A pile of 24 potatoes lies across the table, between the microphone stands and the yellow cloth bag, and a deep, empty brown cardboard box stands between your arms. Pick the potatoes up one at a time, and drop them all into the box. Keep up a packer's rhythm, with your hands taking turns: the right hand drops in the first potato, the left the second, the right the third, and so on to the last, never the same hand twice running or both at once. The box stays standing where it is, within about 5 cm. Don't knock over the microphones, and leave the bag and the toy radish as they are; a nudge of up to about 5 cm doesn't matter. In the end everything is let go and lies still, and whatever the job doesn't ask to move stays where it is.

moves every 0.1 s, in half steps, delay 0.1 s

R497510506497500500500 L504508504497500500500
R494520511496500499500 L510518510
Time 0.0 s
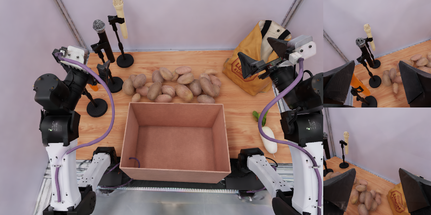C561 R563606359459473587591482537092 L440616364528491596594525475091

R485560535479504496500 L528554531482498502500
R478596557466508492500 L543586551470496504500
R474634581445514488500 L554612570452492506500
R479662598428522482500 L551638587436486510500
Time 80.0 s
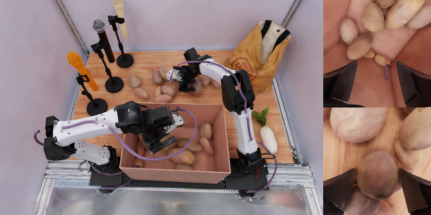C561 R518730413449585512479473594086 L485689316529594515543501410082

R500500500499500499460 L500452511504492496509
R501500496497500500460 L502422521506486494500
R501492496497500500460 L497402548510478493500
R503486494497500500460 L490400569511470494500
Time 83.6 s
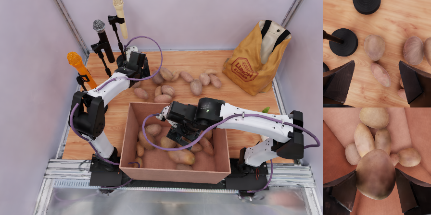C561 R517689319473595515548499588073 L455702412479563575597505524091

R496492507506502506490 L496498504
R496498504
L500504497
L500504497
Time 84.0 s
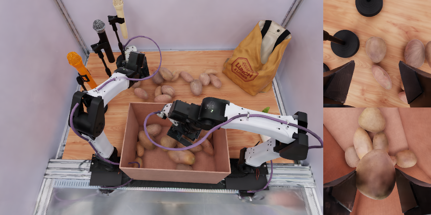C561 R516688320471594518548498587073 L454702412478561576597504525091

hold
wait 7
R501504499499498499520 L504506490494488494480
R501504499499498499520 L510512482487478490480
R501502499499498499519 L520522463476456482484
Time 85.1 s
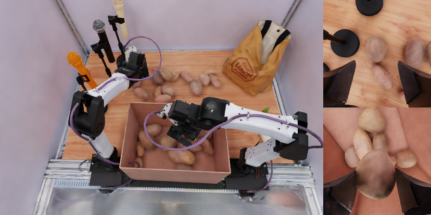C561 R516688320470594518549498587089 L453704411476564573596504528072

R501504499 L527520453472438475500
R501504499 L535520442467426470500
R501504499 L532528428463418469500
R501504499 L521548422460418472500
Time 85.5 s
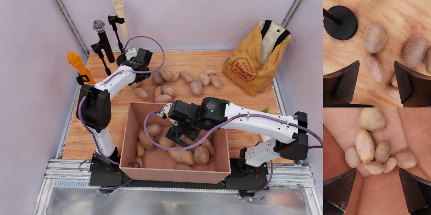C561 R516688321470594518549498587091 L459708408467576556584497554071

R503502497 L514562418459418473500
R501502499 L504584436469440480500
R501502499 L498594459480462486500
L493586479491480492500
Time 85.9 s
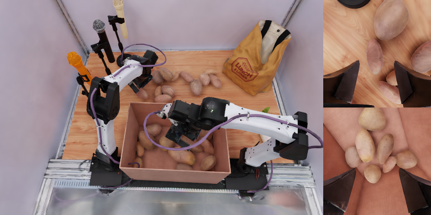C561 R516688320470594518548499588091 L460720401460586532564501577071

L493580490496490493500
L496558504499494493500
L500542511501496493500
L503526508501496493500
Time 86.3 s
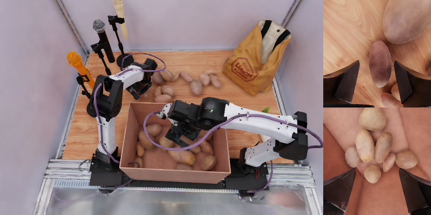C561 R516688320470594518548499588091 L458731400460587529561502579071

L503520500
L501512496
L501508493
L500506492
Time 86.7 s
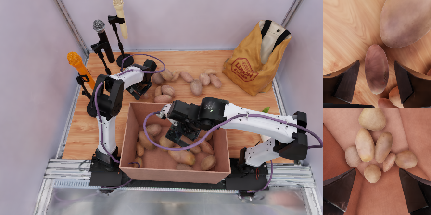C561 R516688320471594517548499588091 L458733401461587530561500579071

L501506490
L500506489
L500506489494500500500
L500504489
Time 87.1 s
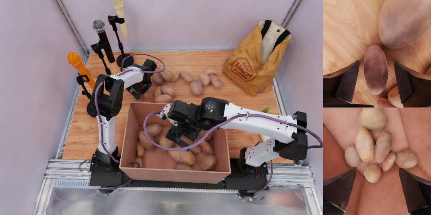C561 R516688320471594517548498588091 L458733401461587530561499579071

L499504490
L499502490
L497502492
L497500494
